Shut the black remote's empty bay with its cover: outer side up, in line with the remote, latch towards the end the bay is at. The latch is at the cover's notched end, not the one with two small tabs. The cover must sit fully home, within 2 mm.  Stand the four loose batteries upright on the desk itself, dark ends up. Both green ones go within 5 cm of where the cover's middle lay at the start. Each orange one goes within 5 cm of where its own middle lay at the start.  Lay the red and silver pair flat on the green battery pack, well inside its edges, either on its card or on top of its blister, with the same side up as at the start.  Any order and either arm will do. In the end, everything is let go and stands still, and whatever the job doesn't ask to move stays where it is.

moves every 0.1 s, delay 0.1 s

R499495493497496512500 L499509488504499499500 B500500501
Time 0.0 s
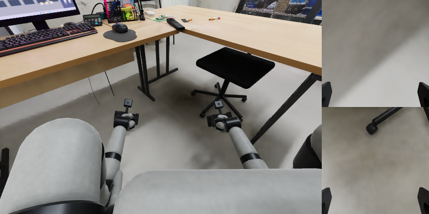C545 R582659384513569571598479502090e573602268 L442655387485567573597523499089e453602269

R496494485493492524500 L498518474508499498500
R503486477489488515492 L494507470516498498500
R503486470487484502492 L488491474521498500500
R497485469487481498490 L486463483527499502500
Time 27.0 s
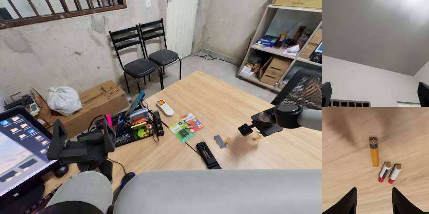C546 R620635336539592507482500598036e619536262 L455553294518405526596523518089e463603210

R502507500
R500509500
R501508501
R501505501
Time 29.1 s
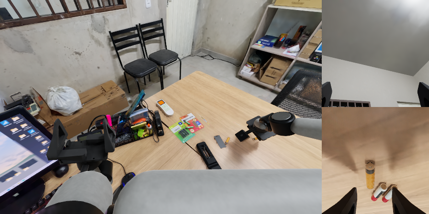C546 R618643337540591513473498596036e618542263 L455553294518405526596523518089e463603210

R499510497
R498507497
R499504498
R500504498
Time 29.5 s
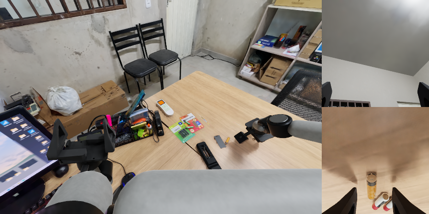C546 R618646336539591512473499596036e618544263 L455553294518405526596523518089e463603210

R499504498
R498503498
R499503499
R500504498
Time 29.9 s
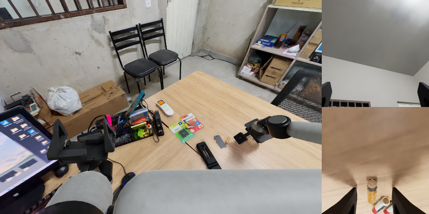C546 R618647336539591512472499596036e618544264 L455553294518405526596523518089e463603210

R500504497
R499501498
R499501498
R499501498
R499501498
hold
R500499499
R500497500
R500497500500500500464
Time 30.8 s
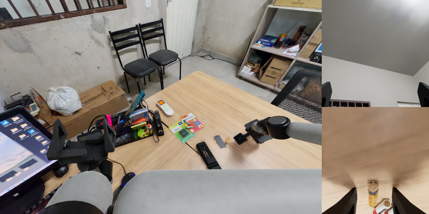C546 R618648336539591512473499596036e618545264 L455553294518405526596523518089e463603210

R500497500500500500464
R500497500500500500478
R500497500500500500492
R500497500500500500492
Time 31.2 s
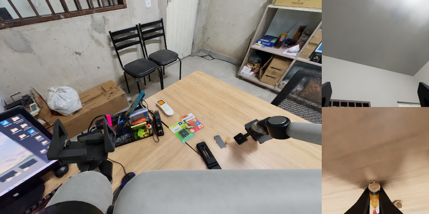C546 R618648336539591512472499596009e618545264 L455553294518405526596523518089e463603210

R501498500500500500492
R500495500
R499492500
R500486499
R501481499
R502482499498505507492
R502486497495510514492
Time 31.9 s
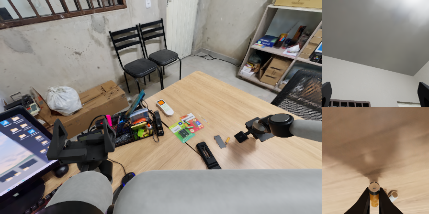C546 R617644336537592512472499596009e618541263 L455553294518405526596523518089e463603210

R504487499496515519492
R507486501497517521492
R507489499498517523492
R506491499499517524492
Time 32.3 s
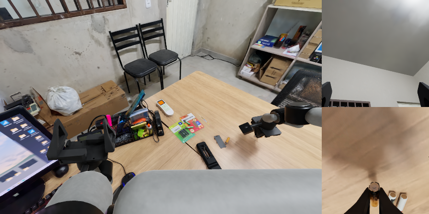C546 R615640334505600500494500600009e619537262 L455553294518405526596523518089e463603210

R506492499501517524492
R505495496501517524492
R504496495503517524492
R505496497504518524492
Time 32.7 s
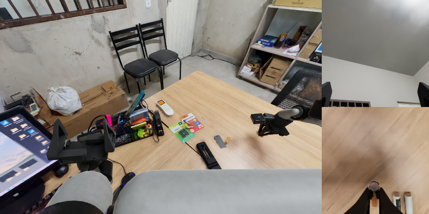C546 R616638335474597504515500599009e620535261 L455553294518405526596523518089e463603210

R506497498506518523492
R505498497507517523492
R504498497509517523492
R505499497510517522492
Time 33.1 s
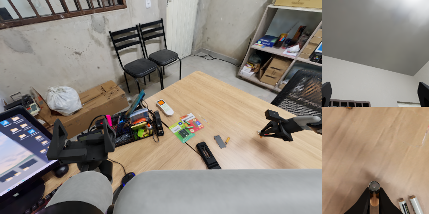C546 R616636334445581522538500593009e621539259 L455553294518405526596523518089e463603210

R505501497511517521492
R504503497512517521492
R503507497513517520492
R499510497514516520492
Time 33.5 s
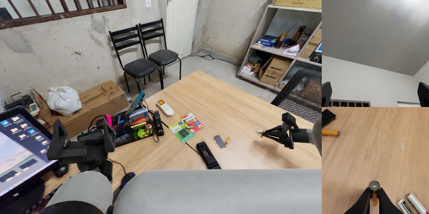C546 R618635334433552553562499579009e620548257 L455553294518405526596523518089e463603210

R498513497508510512492
R497515496502502505492
R498510499
R500506501
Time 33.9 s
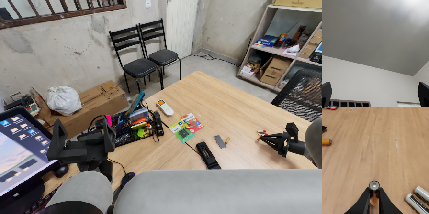C546 R618640333434541563569501572009e619557255 L455553294518405526596523518089e463603210

R498506499
R498505499
R498504499
R499504498
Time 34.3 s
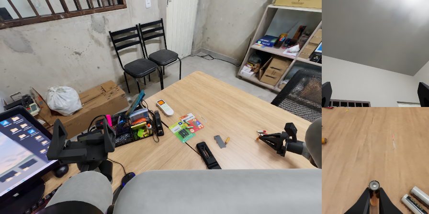C546 R618642335434540563569500572009e618560256 L455553294518405526596523518089e463603210

R498503498
R499503498
R499502498
R498502498
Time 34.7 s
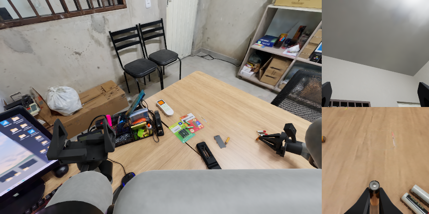C546 R618643335434540564569499572009e618561256 L455553294518405526596523518089e463603210

R498502497
R498502497
R498502497
R498502497
R498502497
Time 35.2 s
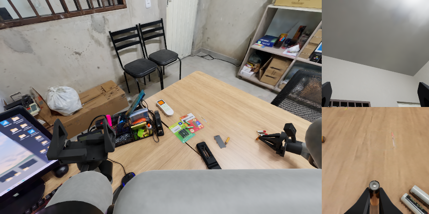C546 R618643335433540563569499573009e618561256 L455553294518405526596523518089e463603210

R498501497
R499501498
hold
hold
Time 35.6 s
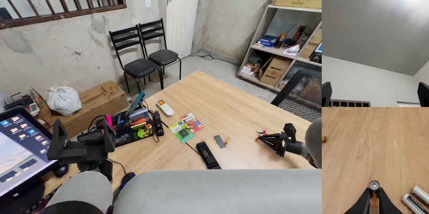C546 R618643335433540563568499573009e618561256 L455553294518405526596523518089e463603210

hold
R501499500
R502498501
R501498501500501500528
R501498502500501500528
R502497503501501500523
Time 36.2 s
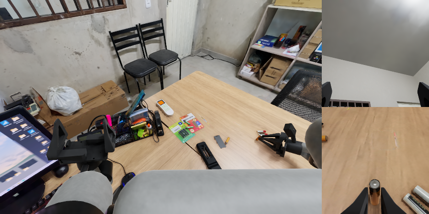C546 R618643334433540562568500573022e617561256 L455553294518405526596523518089e463603210

R503496504501501500505
R502496503
R502495503
R502495504
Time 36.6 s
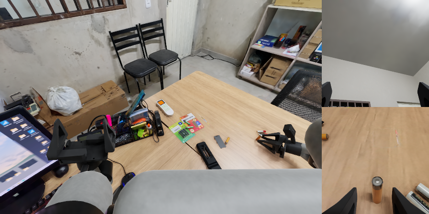C546 R618644334433540562568500573036e618561255 L455553294518405526596523518089e463603210

R502489501
R501484498
R503475494
R504469493
R504469497501501499515
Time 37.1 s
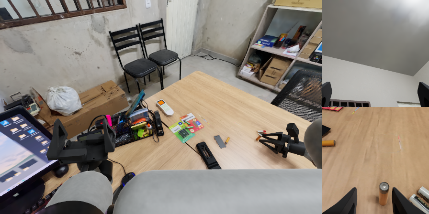C546 R617639332432540562568502573036e619555255 L455553294518405526596523518089e463603210

R505472502501501499515
R503483503501501499509
R502492502
R501498501
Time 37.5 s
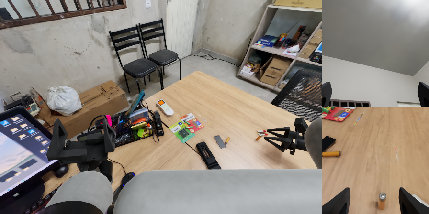C546 R618631331433540562568501573050e621547254 L455553294518405526596523518089e463603210

R499498500
R500498501
R500498501
R501498501
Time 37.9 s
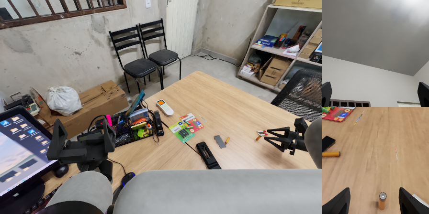C546 R618631331433540562568501573050e621546254 L455553294518405526596523518089e463603210

R501498501
R501498501
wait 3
R499499500500499500500e500500500
R495499500501498500500e500500501
R489501499501495499500e499500501
R483501500501493498500e499500502
R477502500501491498500e499501503
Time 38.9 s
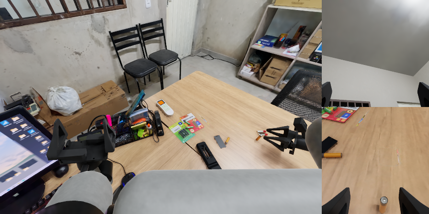C546 R616630331431540560566499575050e621546254 L455553294518405526596523518089e463603210

R472502500502489498500e498501504
R466501501503487497500e498502505
R463501500503485497500e498502505
R461500498504483496500e498502506
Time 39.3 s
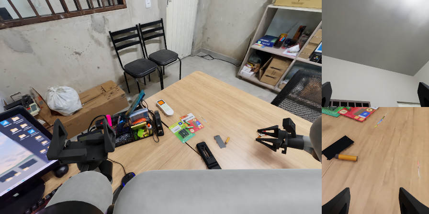C546 R606631331425543550553494585050e620547256 L455553294518405526596523518089e463603210

R458501497505481495500e497502508
R457501496505480495500e496502509
R456499497506479495500e496501510
R456498496508478494500e495500511
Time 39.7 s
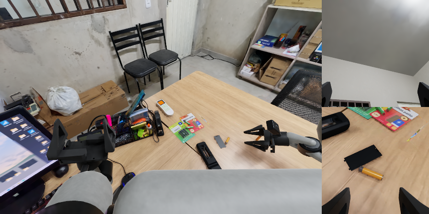C546 R591633328418547531528486595050e619547259 L455553294518405526596523518089e463603210

R457499493509476493500e495500512
R459500492509475493500e494500513
R462499492510474492500e494499514
R465500491511473491500e493497515
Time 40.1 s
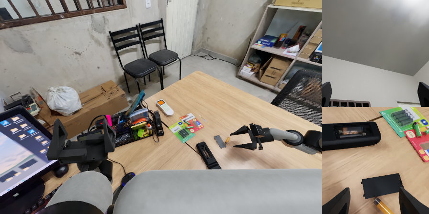C546 R576634325417554509493473596050e617547264 L455553294518405526596523518089e463603210

R468500492511473491500e493496516
R473501493512473490500e492496516
R477501494512472490500e492495516
R482501496512472490500e491494517
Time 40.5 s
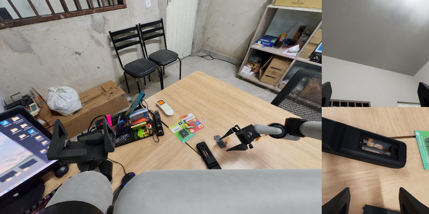C546 R565636320427567488454464581050e615546269 L455553294518405526596523518089e463603210

R487502498513473489500e491493517
R491501501513473489500e491491516
R495500504513474489500e490491516
R498500508513474488500e490490515
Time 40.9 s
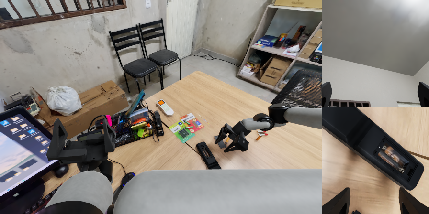C546 R562637319446581476422463551050e612543275 L455553294518405526596523518089e463603210

R501499510513475488500e490490514
R503498512512476488500e490489514
R504496514511478489500e490489513
R505495517511479489500e490490512
